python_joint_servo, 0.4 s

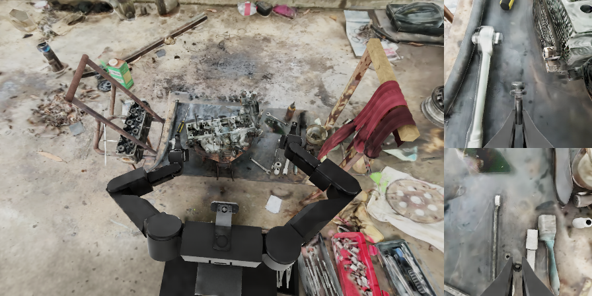R joints -85 47 88 -94 -87 -57 61, 556 -303 125, 46 -10 -88, -17 -99 2, 8. L joints 56 -47 -68 113 54 69 -67, 487 262 65, 59 9 -80, 15 -99 0, 7. Camera -180 -4 1205, 54 4 -84, 9 -100 1
right.servo_j([-1.485, 0.825, 1.544, -1.644, -1.520, -0.990, 1.057])
right.gripper.move(0.008)
left.servo_j([0.971, -0.816, -1.193, 1.975, 0.944, 1.203, -1.165])
left.gripper.move(0.007)

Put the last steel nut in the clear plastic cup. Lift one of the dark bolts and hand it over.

right.servo_j([-1.522, 0.820, 1.526, -1.453, -1.520, -0.937, 1.064])
right.gripper.move(0.000)
left.servo_j([0.936, -0.870, -1.155, 2.052, 0.945, 1.129, -1.105])
left.gripper.move(0.000)
